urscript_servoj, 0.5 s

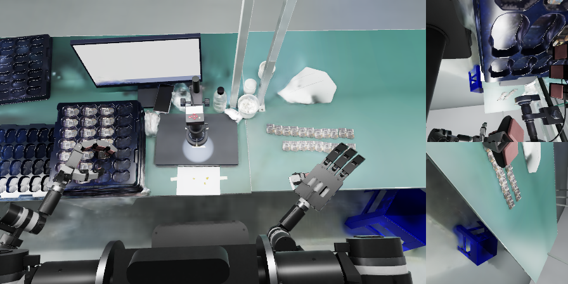R joints 95 -77 -131 -111 -90 86 63, 350 -484 274, 93 0 -36, -1 -100 -1, 117, tips -37 84 167, 68 210 227, 65 238 202, 64 257 170. L joints 81 39 115 96 -2 -2 72, 414 356 255, 29 -86 42, -61 17 77, 90, tips -28 -94 162, 4 -189 194, -1 -215 170, 1 -231 138. Camera 60 -48 1466, 34 -2 -94, -4 -100 1
servoj([1.6497, -1.3470, -2.2905, -1.9288, -1.5794, 1.5037, 1.1044]) # right
rq_move(0) # right
set_thumb([-0.037, 0.084, 0.167]) # right
set_index([0.068, 0.210, 0.227]) # right
set_middle([0.065, 0.238, 0.202]) # right
set_ring([0.064, 0.257, 0.170]) # right
servoj([1.4095, 0.6750, 2.0025, 1.6804, -0.0344, -0.0270, 1.2552]) # left
rq_move(66) # left
set_thumb([-0.028, -0.094, 0.162]) # left
set_index([0.004, -0.189, 0.194]) # left
set_middle([-0.001, -0.215, 0.170]) # left
set_ring([0.001, -0.231, 0.138]) # left

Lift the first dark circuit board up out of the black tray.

servoj([1.4106, 0.6644, 2.0010, 1.6837, -0.0365, -0.0290, 1.2555]) # left
set_index([0.004, -0.190, 0.194]) # left
